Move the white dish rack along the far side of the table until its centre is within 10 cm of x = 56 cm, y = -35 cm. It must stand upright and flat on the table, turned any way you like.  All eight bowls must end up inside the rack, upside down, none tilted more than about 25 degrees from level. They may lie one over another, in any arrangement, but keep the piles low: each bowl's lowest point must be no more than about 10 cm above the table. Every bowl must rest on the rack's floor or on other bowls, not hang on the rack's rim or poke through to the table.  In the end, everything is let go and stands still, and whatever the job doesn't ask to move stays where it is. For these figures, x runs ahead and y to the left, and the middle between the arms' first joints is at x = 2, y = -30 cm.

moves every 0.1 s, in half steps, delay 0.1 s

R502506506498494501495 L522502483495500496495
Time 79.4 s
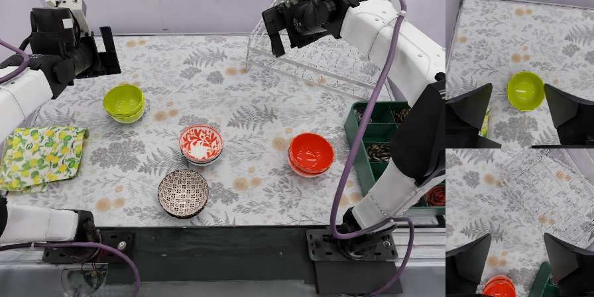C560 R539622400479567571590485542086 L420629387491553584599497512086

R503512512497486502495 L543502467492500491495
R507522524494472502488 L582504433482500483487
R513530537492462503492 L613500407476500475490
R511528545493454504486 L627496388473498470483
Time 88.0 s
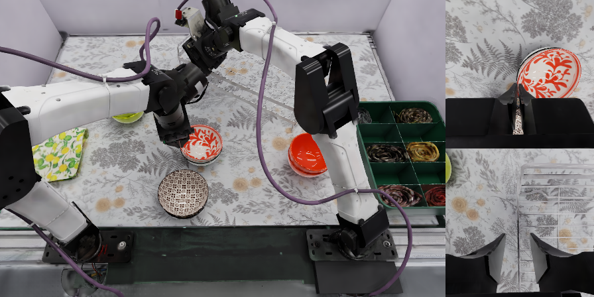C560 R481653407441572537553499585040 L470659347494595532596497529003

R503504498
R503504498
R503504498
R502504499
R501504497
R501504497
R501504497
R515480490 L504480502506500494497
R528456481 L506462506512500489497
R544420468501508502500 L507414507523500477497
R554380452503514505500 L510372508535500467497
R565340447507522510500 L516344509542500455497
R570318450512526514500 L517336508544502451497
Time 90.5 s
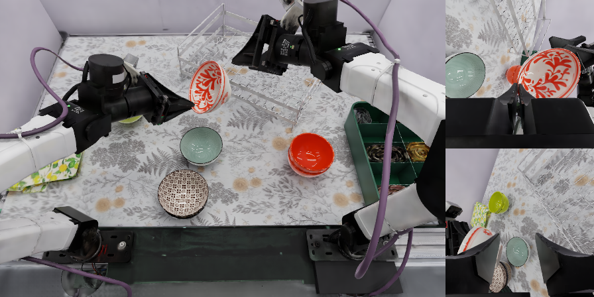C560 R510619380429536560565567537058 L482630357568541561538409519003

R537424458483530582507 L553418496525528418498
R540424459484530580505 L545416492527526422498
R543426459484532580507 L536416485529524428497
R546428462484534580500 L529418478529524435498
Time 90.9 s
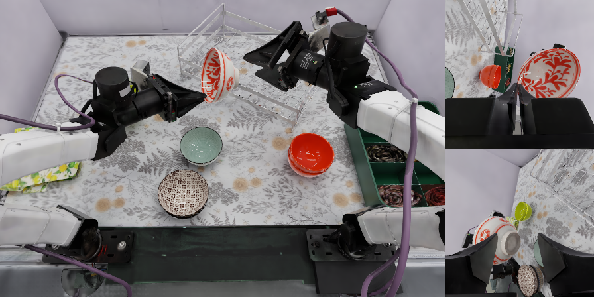C560 R516613373429517568541589519066 L489628362578516560509402515003

R538434463480532578507 L520422472529522447498
R529438464478530578505 L514428464527520458498
R490448475482514556500 L510438457523520470498
R457464483486500536500 L509452456520518479498
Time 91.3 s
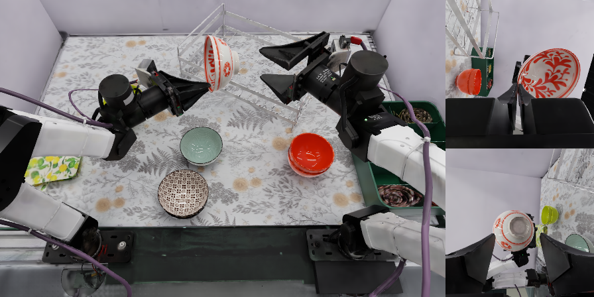C560 R520606366436502577509599505073 L491622365580496560488401510003

R453478495491494518500 L509468456514518486498
R465486505495496511500 L508480458512516489498
R487472509503500508500 L508488461510516493498
R496464508509502506500 L507490467508514494498
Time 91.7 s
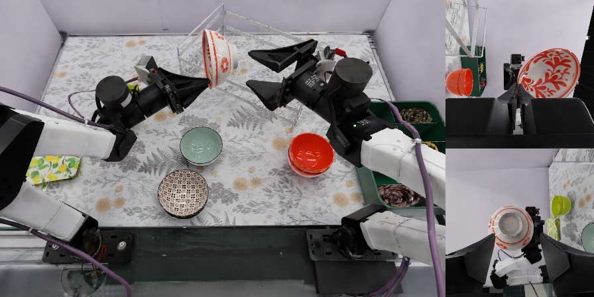C560 R513607363433503574500600496073 L491619363581489557483402506003

R499462506511502505500 L504488478509510496498
R499466506509502503500 L503486486509506496498
R499466506509502503500 L501490494506502498498
R499468506509502503500 L499494498
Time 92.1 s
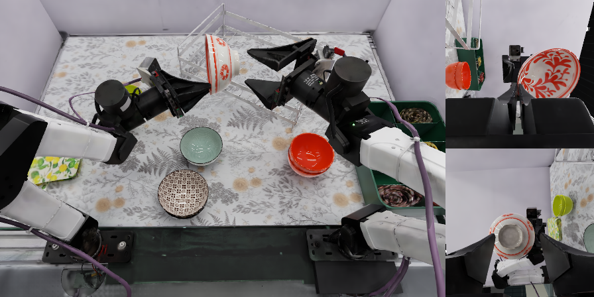C560 R513606364433502574499600496073 L492617359584486552481402504003

R499474503507502503500
R499486503
R498494501
R500498500
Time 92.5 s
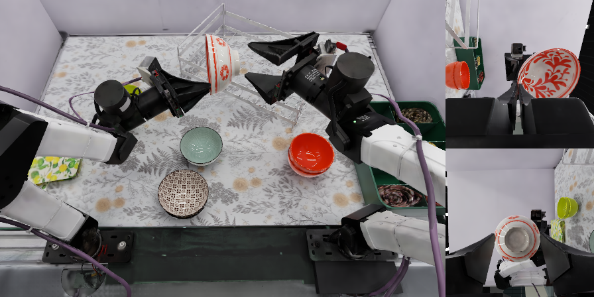C560 R513602364434499575498600499073 L492617359584485552481402503003

hold
hold
hold
hold
hold
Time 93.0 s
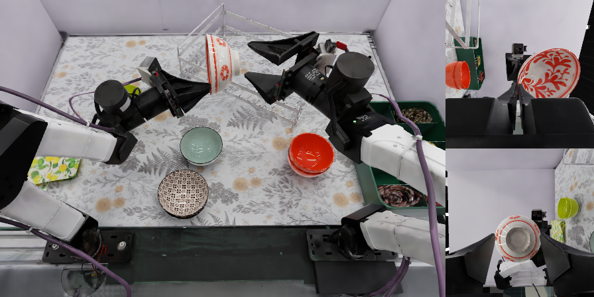C560 R513602364434499575498600500073 L492617359584486552481402504003

hold
hold
hold
hold
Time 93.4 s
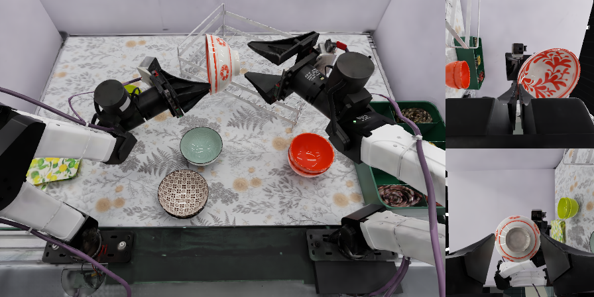C560 R513602364434499575498600500073 L492617359584486552481402504003

R482500495498490501500
R466498492497480499500
R457500490497480499495
R455502487497484499495
R470502484498488501500
R483500490498494501500
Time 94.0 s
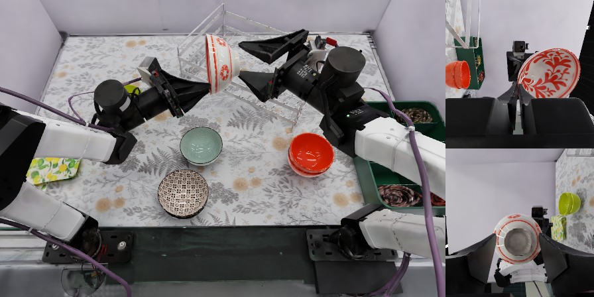C560 R508602364429500571499600498069 L492617359584486552481402504003

R495498496501496502489
R496498498500498500489
R496500498500496500492
R496502498
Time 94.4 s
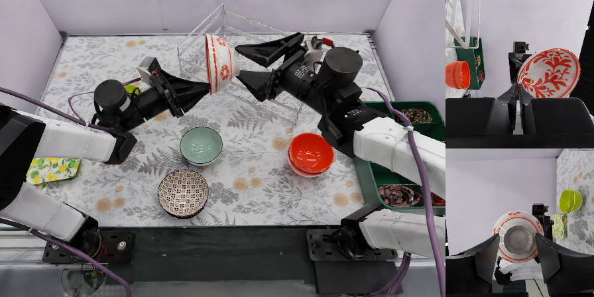C560 R507602363429500570498600498059 L492617359584486552481402504003

R496504498
R497504499
R498500497500498500460
R499500498500498500460
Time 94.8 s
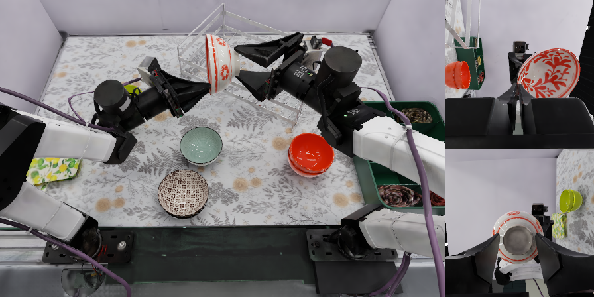C560 R506602364428500570499600498054 L492617359584486552481402504003

R501498497501500502460
R499498498501500502460
R499498498501500502460
hold
